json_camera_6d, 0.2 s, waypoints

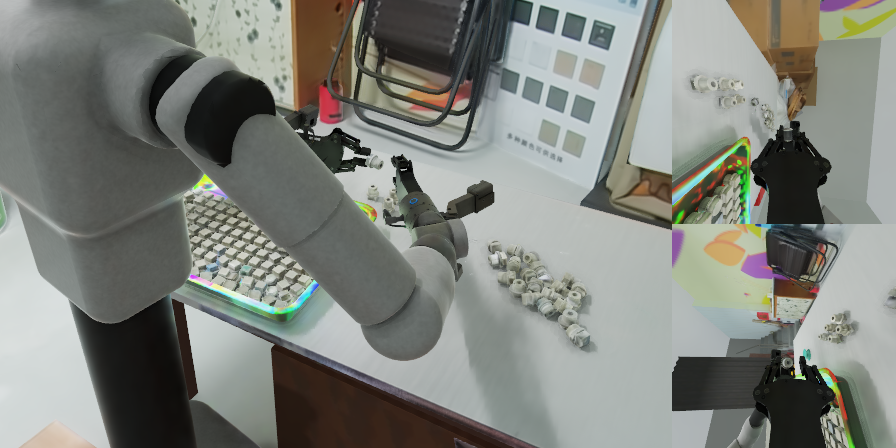R 113 -97 1274, -16 -48 86, 11 86 50, 33. L 55 -126 1313, 98 18 -4, 12 -79 -61, 17. Camera 777, 0 -83 -56
{"right": {"position": [0.113, -0.097, 1.274], "rotation": [0.981, -0.178, 0.084, 0.113, 0.860, 0.497], "gripper": 0.033}, "left": {"position": [0.055, -0.126, 1.313], "rotation": [0.143, -0.592, 0.793, 0.118, -0.785, -0.608], "gripper": 0.017}}

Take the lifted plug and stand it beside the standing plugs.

{"right": {"position": [0.110, -0.098, 1.275], "rotation": [0.986, -0.137, 0.098, 0.067, 0.850, 0.522], "gripper": 0.033}, "left": {"position": [0.059, -0.124, 1.312], "rotation": [0.151, -0.581, 0.800, 0.073, -0.800, -0.595], "gripper": 0.001}}
